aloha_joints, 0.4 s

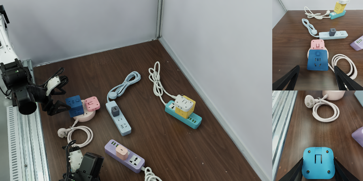R joints 48 86 31 -2 -28 -33, 155 -116 26, -2 66 -75, 100 0 -2, 65. L joints -82 85 50 -48 -51 -80, 166 168 111, 78 4 -62, 3 -100 -2, 86. Camera 185 -572 896, 24 64 -73, 94 -35 0
[-1.429, 1.483, 0.870, -0.841, -0.896, -1.393, 0.92, 0.834, 1.504, 0.543, -0.032, -0.487, -0.583, 0.69]

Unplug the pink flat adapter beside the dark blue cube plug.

[-1.429, 1.483, 0.869, -0.841, -0.896, -1.393, 0.92, 0.834, 1.556, 0.511, 0.059, -0.474, -0.576, 0.25]
